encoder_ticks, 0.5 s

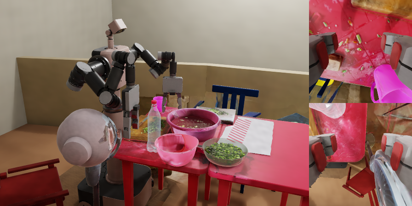R joints -34 73 -116 116 71 -147 -113, 337 -424 143, -1 0 -100, 1 -100 0, 106. L joints -143 -105 146 -81 -42 119 1, 389 182 51, -1 0 -100, -96 -27 1, 105. Camera 957 -1736 844, -32 88 -34, 94 35 0
1660,2876,726,3369,2855,374,765,106,416,852,3705,1132,1573,3397,2064,105

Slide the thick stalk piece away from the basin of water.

1660,2876,726,3369,2855,374,765,106,417,849,3711,1145,1576,3383,2081,106
